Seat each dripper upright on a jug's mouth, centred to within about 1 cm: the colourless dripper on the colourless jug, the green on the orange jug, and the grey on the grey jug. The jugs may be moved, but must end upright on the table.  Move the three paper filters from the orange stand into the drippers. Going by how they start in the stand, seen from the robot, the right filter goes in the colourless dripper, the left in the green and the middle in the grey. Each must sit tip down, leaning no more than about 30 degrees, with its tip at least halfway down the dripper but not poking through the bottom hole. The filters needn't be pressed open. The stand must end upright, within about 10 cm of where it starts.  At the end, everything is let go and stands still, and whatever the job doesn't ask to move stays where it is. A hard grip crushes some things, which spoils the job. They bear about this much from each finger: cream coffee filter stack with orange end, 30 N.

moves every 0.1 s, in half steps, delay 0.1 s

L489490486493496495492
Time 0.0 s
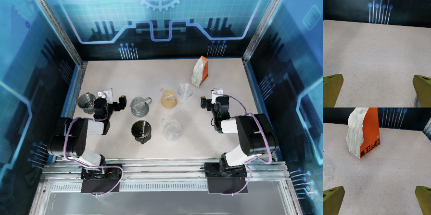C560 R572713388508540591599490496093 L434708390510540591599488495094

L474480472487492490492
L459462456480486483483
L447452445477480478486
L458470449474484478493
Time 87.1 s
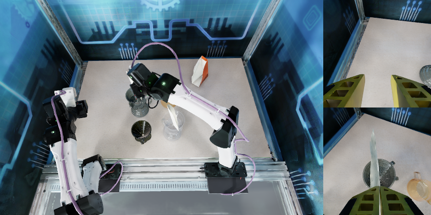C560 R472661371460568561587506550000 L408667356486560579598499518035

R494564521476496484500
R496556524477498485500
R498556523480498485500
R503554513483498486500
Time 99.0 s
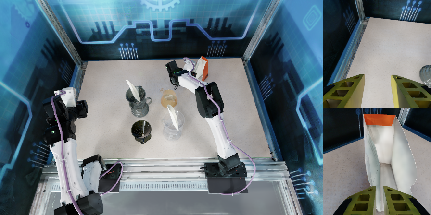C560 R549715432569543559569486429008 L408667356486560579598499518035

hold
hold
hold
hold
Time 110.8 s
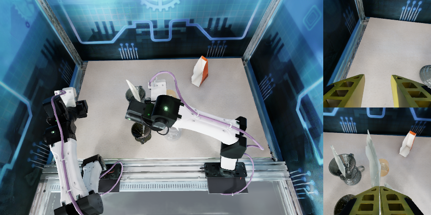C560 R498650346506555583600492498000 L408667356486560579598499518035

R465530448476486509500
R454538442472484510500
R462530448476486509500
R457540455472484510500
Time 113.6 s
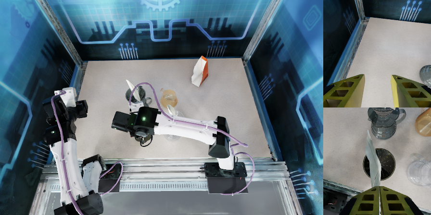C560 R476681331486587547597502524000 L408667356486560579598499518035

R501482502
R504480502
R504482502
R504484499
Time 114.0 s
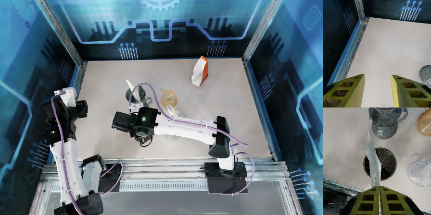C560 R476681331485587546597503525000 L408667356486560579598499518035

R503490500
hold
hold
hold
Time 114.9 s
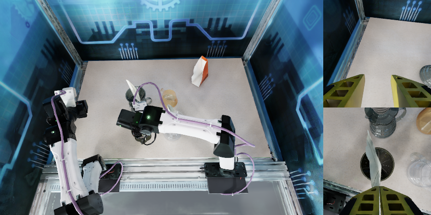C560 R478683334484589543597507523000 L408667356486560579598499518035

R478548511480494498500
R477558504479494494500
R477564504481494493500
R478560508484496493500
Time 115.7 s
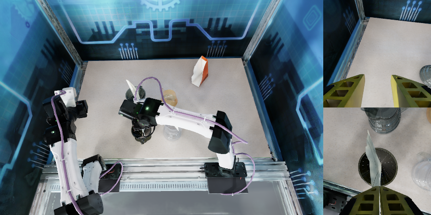C560 R477690338483593532597510523000 L408667356486560579598499518035

R484546500495498497500
R487554500495498494500
R492550499494498492500
R492544499494498492500
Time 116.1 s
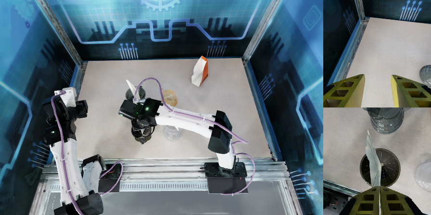C560 R476691338482593532597511523000 L408667356486560579598499518035

R492542499494498492500
R493542498494498492500
R493542498494498492500
R493542498494498492500
R495538497495498494500
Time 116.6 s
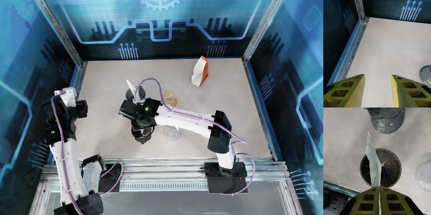C560 R475693338482593531597511523000 L408667356486560579598499518035

R497524497
R499508498
hold
hold
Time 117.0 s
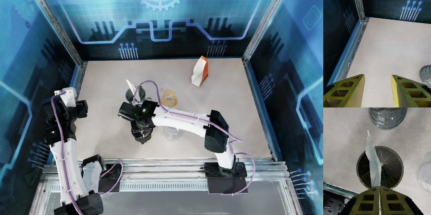C560 R475697338484594529597509524000 L408667356486560579598499518035

hold
hold
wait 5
R500498500500500500514 L518512490493502495500
R500498500500500500509 L536524481488504489500
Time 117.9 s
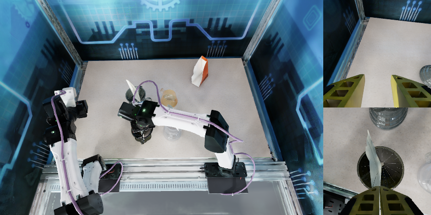C560 R475697338484594529597509524001 L408667356486560579598499518035

R500498500500500500507 L555540470480504483500
L565554459474502478500
L562558456474500478500
R505482496 L560566450470496476500
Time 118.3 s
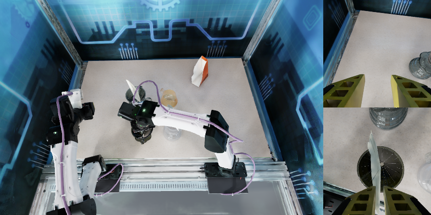C560 R475697338484594529597509524010 L417670353496565576599493512035

R506464492 L559572449467494476500
R510452490 L556570448467494478500
R525436490502502499500 L554570450467492478495
R542434488505504496500 L552570449467492478495
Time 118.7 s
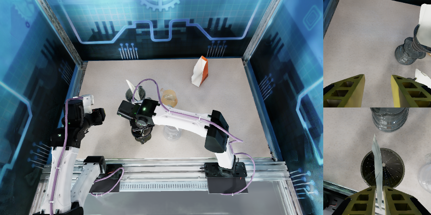C560 R474693338482594529597511524010 L429676348507572569598483508035

R555430488506506495500 L550568451468492480500
R571416495510510497500 L549564452469490481500
R582402505517512502500 L549562452469490481500
R591398510521514501500 L549562452469490481500
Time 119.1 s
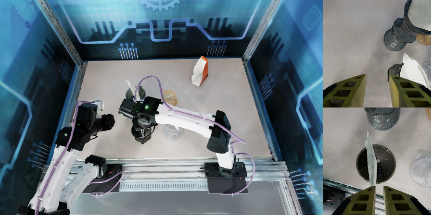C560 R479688337485594530597508523010 L440684342518579559596472507031

R600404514523516499500 L547564453468490483500
R605420517521518493500 L548564455468492483500
R606432516519518492500 L550564456469492484500
R609442516519520492500 L543556464473492486495
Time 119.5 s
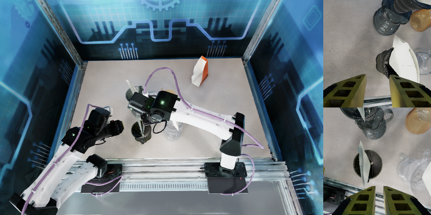C560 R489675339484591538598509520010 L450691336528583548593464510031

R614444515519518492500 L538544474479492487495
R616444515521518493500 L536534483483492486500
R618448517522518492500 L525524490487494490500
R619456515522518492500 L516518492491496495500
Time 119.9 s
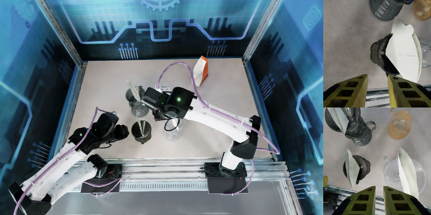C560 R502668341488588545599507514010 L455697332532586540590459515027

R616464515524516491500 L509512495495498497500
R618472517522516489500 L506512495
R618478517522514489500 L503512495
R616482518524514491500 L503514495
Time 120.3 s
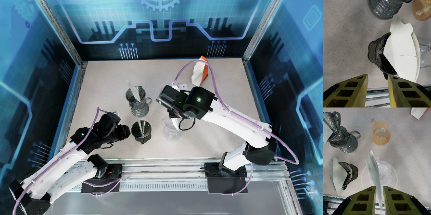C560 R518664343493585553600504506010 L456697332533586540589458516027

R612486516522512492500 L502510496
R605486520525510495500 L502508496
R599488522526510497500 L502504496
R594488523527510498500 L500504497
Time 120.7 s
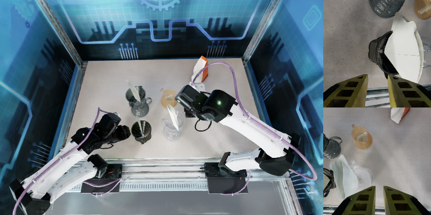C560 R535665344500582558600500500010 L456698332533586539589458517027

R593488524527508498500
R590488524529508497500
R589488525529508497500
R584488524526506497500
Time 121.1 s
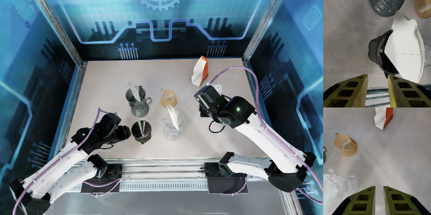C560 R551666347506577564600498493010 L457699332533586538589458517027

R583488525526504497500
R576490523526500500500
R570490522526498500500
R567488525526496500500
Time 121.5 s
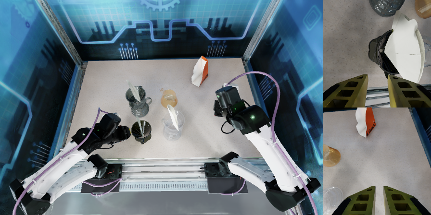C560 R568668349514571569598496483010 L457699332533586538589458517027

R563486526526494500500
R553484526526492500500
R540480527526488500500
R525476526526486500500
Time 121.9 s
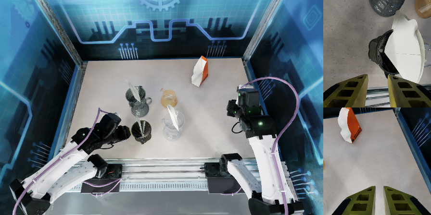C560 R583671350520568571597497476010 L457699332533586538589458517027

R512474524524484498500
R506472523523486496500
R507472521522488498500
R510472518522492498500
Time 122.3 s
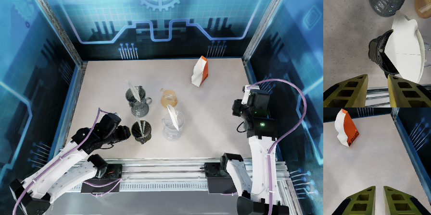C560 R588671352519565574597497477010 L457699332533586538589458517027

R508474516520492499500
R507476515519492497500
R506474513519494497500
R506476513519494497500
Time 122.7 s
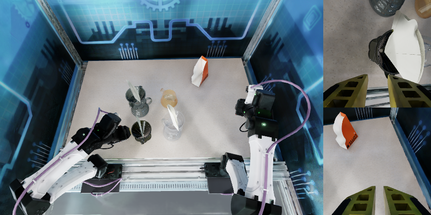C560 R591671353519563575597498477010 L457699332533586538589458517027

R503476513519494497500
R500474513517494499500
R495472512516494497500
R493472511516494497500
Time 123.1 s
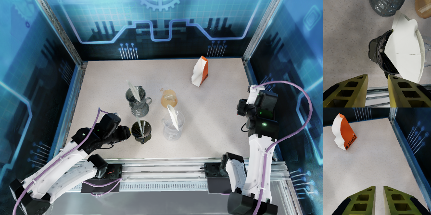C560 R593672353519562576597498477010 L457699332533586538589458517027

R493474511516494497500
R493474511516496497500
R495474509514496499500
R495478507512496498500
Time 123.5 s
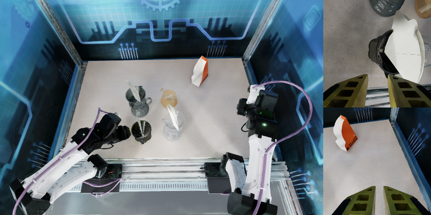C560 R593671354519560577597498478010 L457699332533586538589458517027

R497484505509498498500
R498490504
R498496501
hold
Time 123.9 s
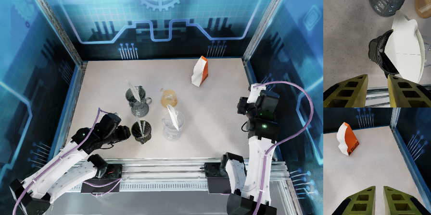C560 R592668354518556581598499478010 L457699332533586538589458517027

hold
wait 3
L506518513
L512534527
L518546537
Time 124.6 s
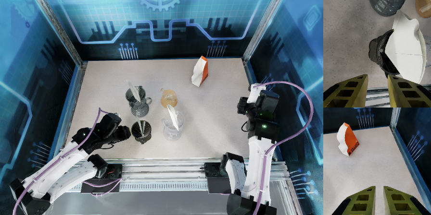C560 R592668354518556581598499479010 L457701332533587537589459518027

L520540543503502497500
L524528542506502495500
L526522538509504492500
L525520534511504494500
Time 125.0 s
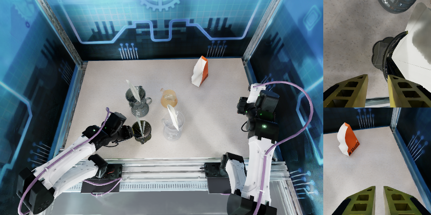C560 R592668355518556581598499479010 L458710336530589534590462520027

L521518532511504494500
L500500500500500500500
L500500500
L497492497
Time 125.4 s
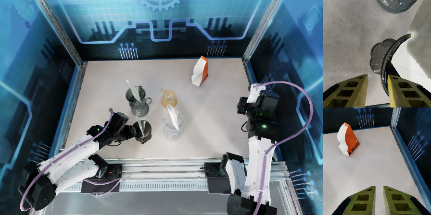C560 R592668355518556581598499479010 L460713337531589534590461520027

L499490498
L499490498
L501488504503500497491
L502488512506500498491
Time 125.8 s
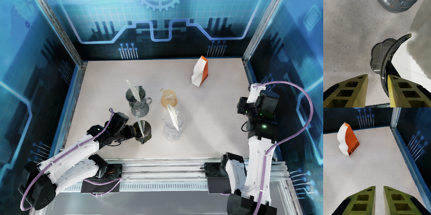C560 R592668355518556581598499479010 L460713337531589534590461520025

L504488517507502496495
L509488524512502495500
L510496525510502497500
L511504522509502498500
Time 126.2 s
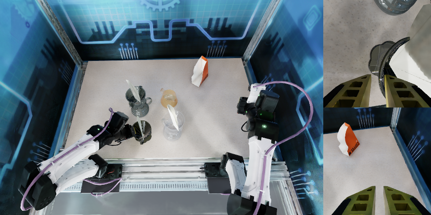C560 R592668355518556581598499479010 L460713339532588535589460520019

L507510518506502498500
L507510518506502498500
L507508518506502498500
L507508518507502499500
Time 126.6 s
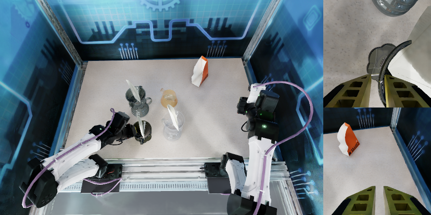C560 R592668355518556581598499479010 L461715340532588536589459519019

L504504515506502501500
L503500513506502501500
L503496510
L502496509
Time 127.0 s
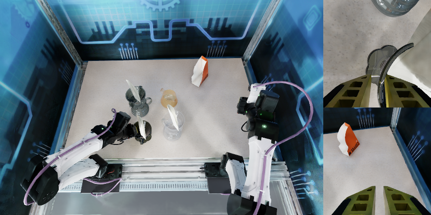C560 R592668355518556581598499479010 L462717341532588536589459519019

L501496507
L501496507
L501496507
L499498506
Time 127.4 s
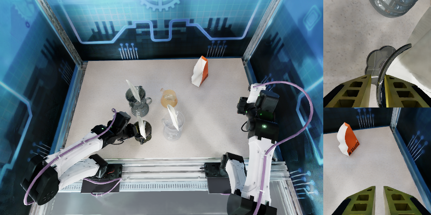C560 R592668354518556581598499479010 L462716341533587536589459518019

L498498504
hold
hold
hold
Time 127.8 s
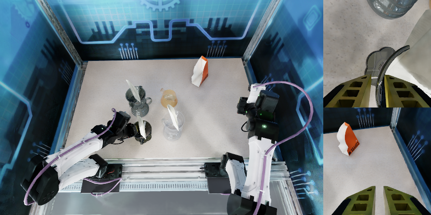C560 R592668354518556580598499479010 L462716342533587537590459517019

hold
L500500500499500498481
L500500500500500500481
L500500500500500500495
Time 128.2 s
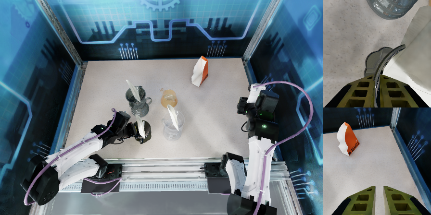C560 R592668354518556580598499479010 L462716342533587537589458517006

L500502497500500500495
L500502497500500500495
L500476497
L499450496
L497412500
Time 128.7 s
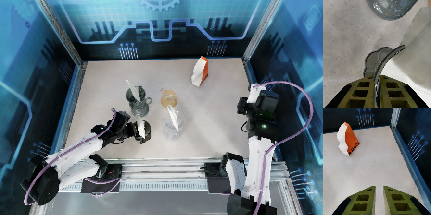C560 R592668354518556580598499479010 L462716342533587537589459517005

L496376508
L492356515
L481354511
L477358504493500504495
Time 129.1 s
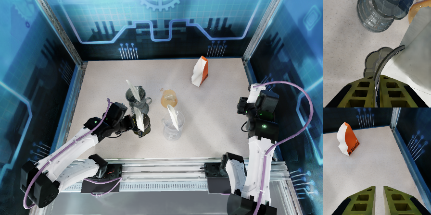C560 R592668354518556580598499479010 L462697346533585541589457517005

L479366499491502505495
L479372497488502505495
L478372495488502505495
L479370497488502505495
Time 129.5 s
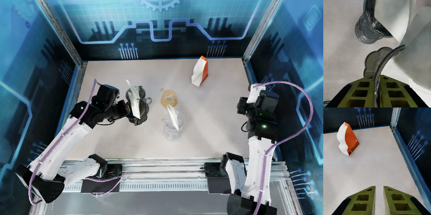C560 R592668354518556580598499479010 L460673351532584543588457518005

L482370497490504503495
L496380511488504502495
L509390524487502503495
L529430535486502501495
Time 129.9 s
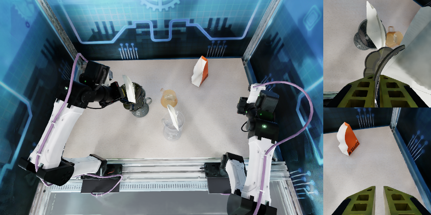C560 R592668354518556580598499479010 L459650357532584544588457519005

L538466539486502501495
L542490535486500501495
L532494520490500500495
L539496525493500498495
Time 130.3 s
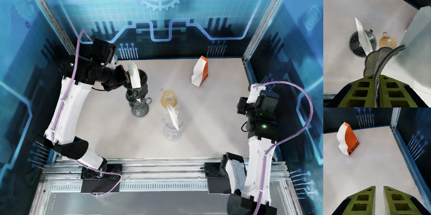C560 R592668354518556580598499479010 L464643368530586541589459520005

L544502531
L555504548497496497495
L546508537
L545514535
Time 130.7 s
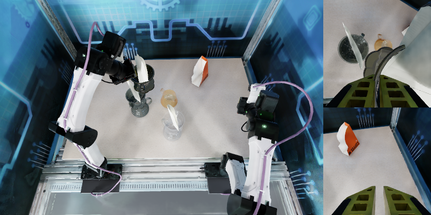C560 R592668354518556580598499479010 L472644375531587539589459520005

L547512541500494497495
L558514551503494497495
L546514540502494499495
L546526537502494499495
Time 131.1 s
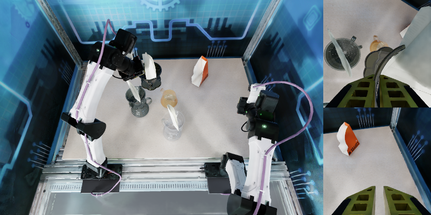C560 R592668354518556580598499479010 L479648382532587537589459520005

L548530536504492499495
L559538542507492496495
L550536539506494498495
L548550536506492498495
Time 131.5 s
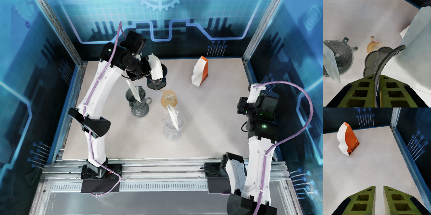C560 R592668354518556580598499479010 L485654385531588536589460521005

L547556531507492496495
L552564525509492495495
L544522518515494490495
L541502515521492488495
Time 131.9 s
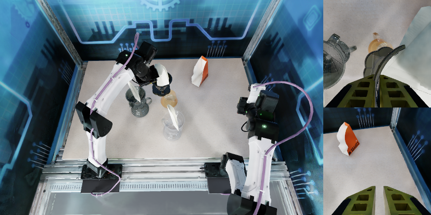C560 R592668354518556580598499479010 L491672388526592530591466525005

L536492512523492486495
L534502506521492488495
L532504504517494489495
L528490508517494489495
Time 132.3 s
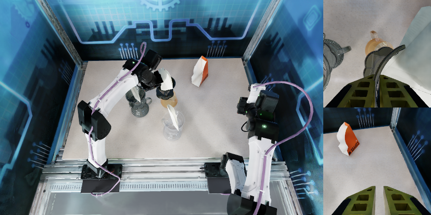C560 R592668354518556580598499479010 L495680388527591532590465524005

L523480509517492489495
L522478508518492490495
L518480503516494492495
L517478502514494491495
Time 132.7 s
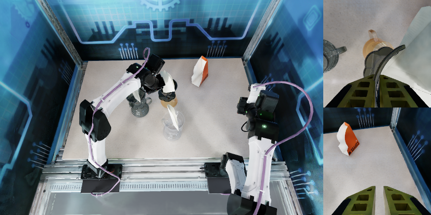C560 R592668354518556580598499479010 L497685388528590533590463525005

L515472503514494491495
L515470503515494490495
L515474503514494491495
L516474500512496493495
